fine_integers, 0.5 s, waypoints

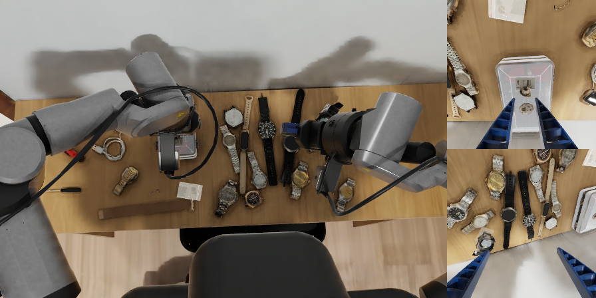R 369 -181 176, 28 22 -93, 8 96 26, 100. L 414 110 86, 0 0 -100, 0 100 0, 28. Camera 132 8 1050, 23 -1 -97, -5 -100 0
36947,-18147,17623,1703,28444,3532,9980,41420,10962,8574,-60,-31389,15,2811

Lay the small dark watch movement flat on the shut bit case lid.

36956,-18147,17636,1722,28435,3520,10097,41370,11040,11637,-60,-31401,7,4956
